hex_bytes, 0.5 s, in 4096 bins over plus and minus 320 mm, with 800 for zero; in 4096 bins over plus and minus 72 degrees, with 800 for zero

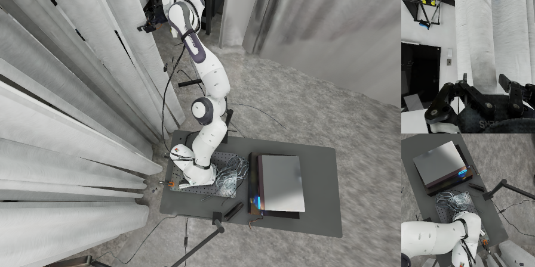R -308 792 844, -90 43 4, -5 -1 -100, 71. Camera 2228, 0 95 31, 100 0 0

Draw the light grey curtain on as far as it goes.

7FC8057EE7FF804800010
